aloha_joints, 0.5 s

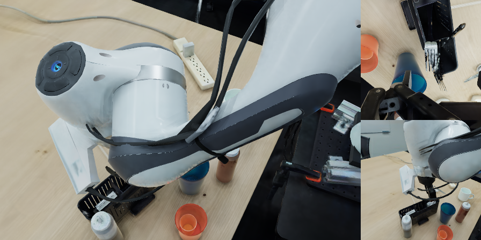R joints 73 39 -43 -100 14 118 153, 521 319 214, -2 -28 -96, 80 -59 15, 88. Camera 302 597 782, 24 -55 -80, -92 -40 0
[1.273, 0.678, -0.751, -1.754, 0.238, 2.065, 2.665, 1.00]

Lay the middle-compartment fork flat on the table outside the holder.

[1.265, 0.731, -0.731, -1.756, 0.269, 2.104, 2.651, 0.51]
